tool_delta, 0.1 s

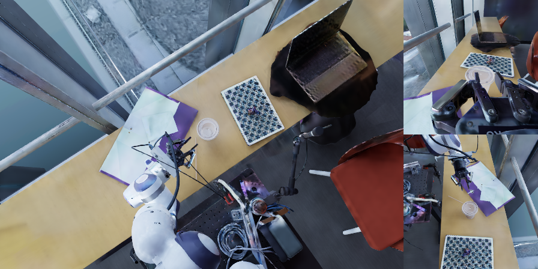R -22 1238 156, 69 29 67, 70 0 -72, 36. Camera 1430, 1 99 15, 100 -1 0

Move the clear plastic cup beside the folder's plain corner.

R455497518500500500542
